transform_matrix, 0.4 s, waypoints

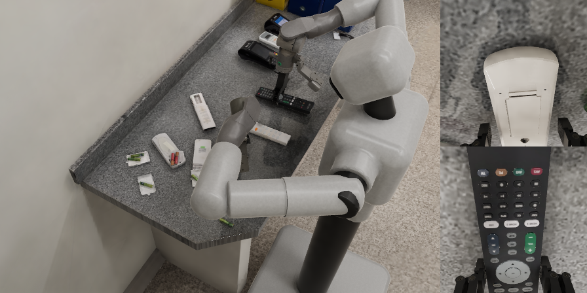R 340 -279 30, 6 0 -100, 0 100 0, 50. L 388 -11 21, 20 -27 -94, 81 59 1, 66. Camera -9 853 1169, 29 -56 -77, -89 -46 0
right matrix: -0.998 0.001 0.056 0.340 0.001 1.000 0.000 -0.279 -0.056 0.000 -0.998 0.030; gripper: 0.050
left matrix: -0.552 0.808 0.205 0.388 0.762 0.589 -0.270 -0.011 -0.338 0.007 -0.941 0.021; gripper: 0.066

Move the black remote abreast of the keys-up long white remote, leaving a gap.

right matrix: -0.999 0.002 0.054 0.340 0.002 1.000 -0.001 -0.279 -0.054 -0.001 -0.999 0.020; gripper: 0.035
left matrix: -0.550 0.810 0.203 0.388 0.763 0.586 -0.272 -0.010 -0.339 0.006 -0.941 0.020
